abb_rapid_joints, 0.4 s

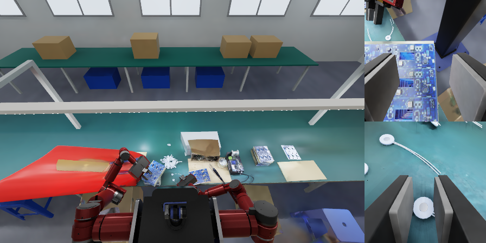R joints 147 -89 -31 77 -4 -52 -83, 416 -38 23, 66 38 -65, 57 -82 10, 17. L joints -121 -84 119 -97 -64 111 66, 367 223 196, -31 -54 -78, -87 49 1, 43. Camera -126 -19 1318, 69 -2 -73, -3 -100 1
T_ROB_R: MoveAbsJ [146.7,-88.7,-31.1,77.5,-3.7,-51.6,-83.4], vmax, fine, tool0;
T_ROB_R: g_MoveTo 16.8;
T_ROB_L: MoveAbsJ [-121.3,-84.4,118.8,-96.7,-63.6,110.7,65.9], vmax, fine, tool0;
T_ROB_L: g_MoveTo 42.7;

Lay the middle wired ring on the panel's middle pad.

T_ROB_R: MoveAbsJ [146.5,-88.7,-30.9,77.4,-3.8,-51.5,-83.7], vmax, fine, tool0;
T_ROB_R: g_MoveTo 39.7;
T_ROB_L: g_MoveTo 43.2;
